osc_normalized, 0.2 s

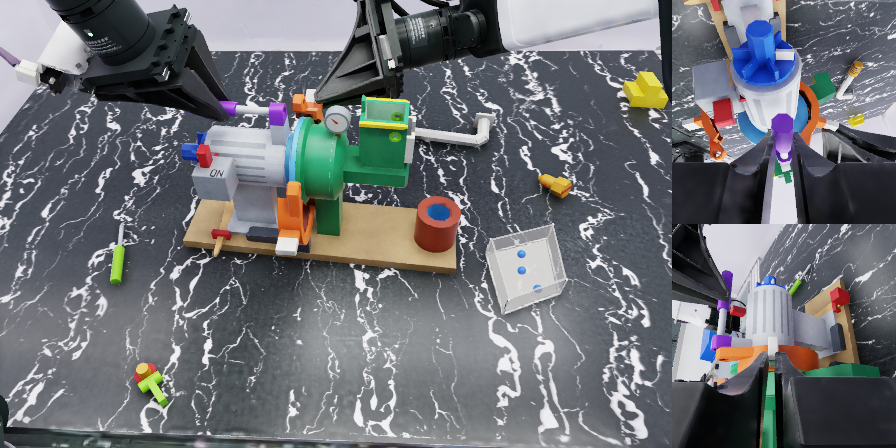R 392 39 158, -14 97 -17, 53 -7 -84, 8. L 322 151 184, 22 -27 -94, 97 -8 25, 14. Camera -104 -8 483, 67 5 -74, 6 -100 -2

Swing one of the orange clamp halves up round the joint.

[-0.014, 0.001, 0.007, -0.001, -0.015, 0.001, 1.00, 0.000, 0.000, 0.000, 0.000, 0.000, 0.000, 1.00]
